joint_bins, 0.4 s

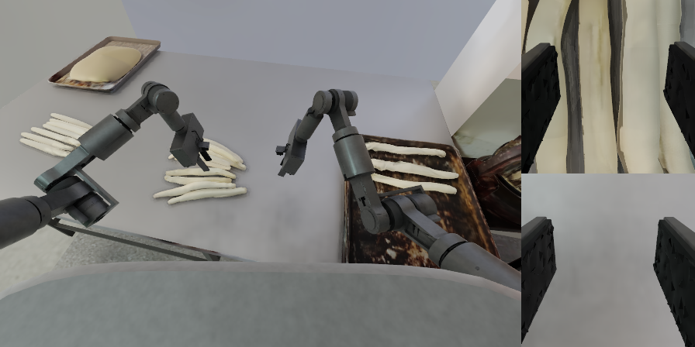R joints 151 -103 -96 -49 12 103 -60, 572 -68 145, 6 25 -97, 98 -21 0, 40. L joints -135 -83 138 -76 -47 93 45, 593 219 147, 0 -25 -97, -100 0 0, 41. Torso joints 428. Base. Camera 63 -2 808, 59 2 -81, 1 -100 -1

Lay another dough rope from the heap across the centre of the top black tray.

128 128 128 128 128 128 128 106 128 128 128 128 128 128 128 112 128 128 144 135
